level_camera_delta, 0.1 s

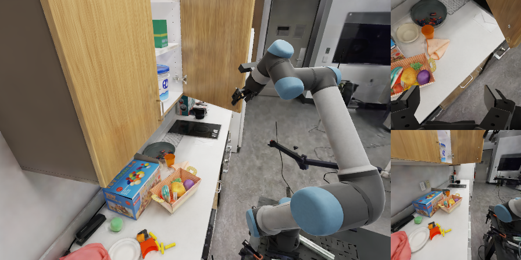R 203 331 845, -29 83 48, 85 0 52, 70. Camera 1168, 0 49 87, 100 0 0

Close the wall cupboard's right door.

R502505519496490500501
